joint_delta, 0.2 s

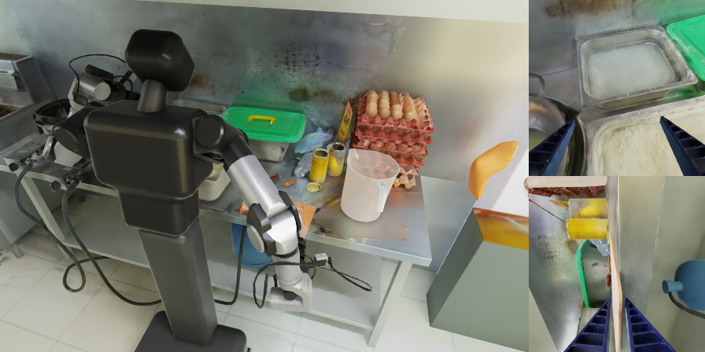R joints 34 -48 38 -56 -41 -89 9, 90 -437 3, 100 3 -9, -9 -1 -100, 18. L joints -15 48 30 -132 58 87 83, 447 319 276, 81 -21 -54, -27 -96 -3, 103. Camera -718 -509 886, 77 19 -61, 24 -97 0

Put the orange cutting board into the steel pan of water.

R497496498488497513496497
